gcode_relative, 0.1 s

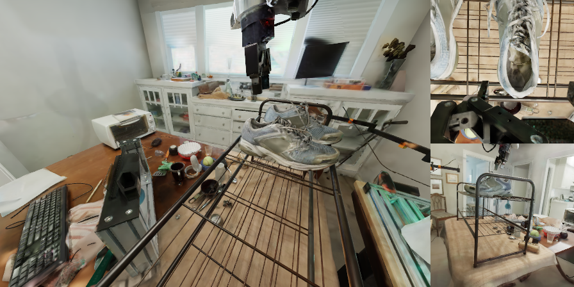R 528 53 496, -24 0 -97, -3 100 0, 89. Camera 431 458 567, 45 -73 -51, -85 -52 0

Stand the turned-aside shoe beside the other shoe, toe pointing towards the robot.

G91 G1 X-0.3 Y0.3 Z0.4 A0.0 B0.0 C0.0 S88.9
